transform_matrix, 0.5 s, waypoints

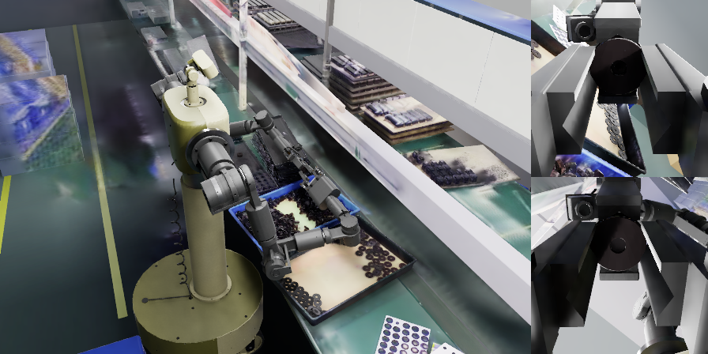R 392 -124 226, 0 100 0, -70 0 -71, 23. L 392 -95 226, 0 -100 0, -70 0 71, 22. Camera -334 -1516 1267, 31 77 -56, 93 -37 0
right matrix: 0.710 -0.704 0.000 0.392 0.001 0.001 1.000 -0.124 -0.704 -0.710 0.002 0.226; gripper: 0.023
left matrix: 0.709 -0.705 -0.001 0.392 -0.001 0.000 -1.000 -0.095 0.705 0.709 -0.001 0.226; gripper: 0.022

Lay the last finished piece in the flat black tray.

right matrix: 0.710 -0.704 0.000 0.392 0.001 0.001 1.000 -0.127 -0.704 -0.710 0.002 0.226; gripper: 0.041
left matrix: 0.709 -0.705 0.000 0.391 0.000 -0.001 -1.000 -0.091 0.705 0.709 -0.001 0.227; gripper: 0.018
